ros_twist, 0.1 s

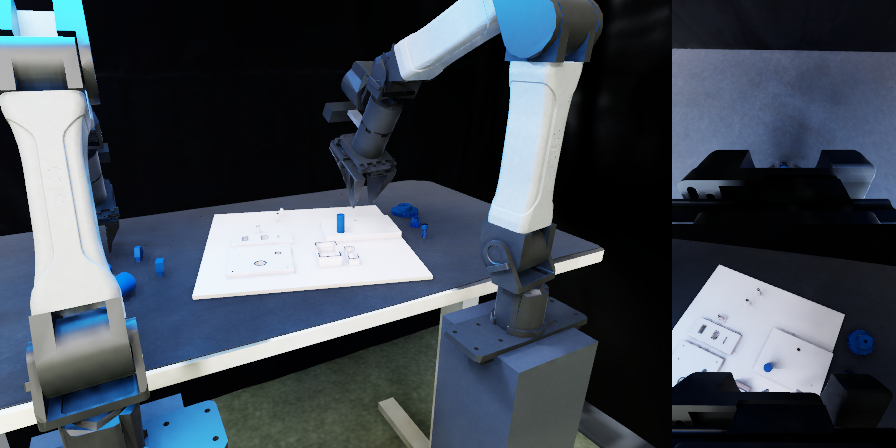R 345 -200 91, 51 7 -86, 13 -99 0, 40. L 489 263 25, 51 1 -86, 3 -100 0, 29. Camera -364 195 344, 85 -40 -35, -43 -90 -1

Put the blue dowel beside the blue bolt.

right_twist: {linear: {x: 0.010, y: 0.029, z: 0.000}, angular: {x: 0.00, y: 0.00, z: 0.10}}
right_gripper: {position: 0.040}
left_twist: {linear: {x: 0.000, y: 0.000, z: 0.000}, angular: {x: 0.00, y: 0.00, z: 0.00}}
left_gripper: {position: 0.030}
